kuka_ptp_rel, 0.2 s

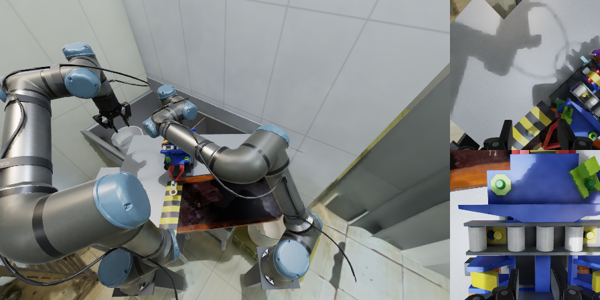R joints -42 -128 -58 -84 89 227, 602 164 205, -1 -1 -100, -1 100 -1, 36. L joints -67 -89 -79 -103 90 -23, 489 367 409, 0 0 -100, 72 -69 0, 48. Camera -92 -51 951, 63 -4 -77, -4 -100 2

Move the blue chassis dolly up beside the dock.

R: PTP_REL {A1 0.18, A2 -0.69, A3 -0.76, A4 1.66, A5 -0.09, A6 0.14}
R: GRIP(35.3)
L: GRIP(48.2)
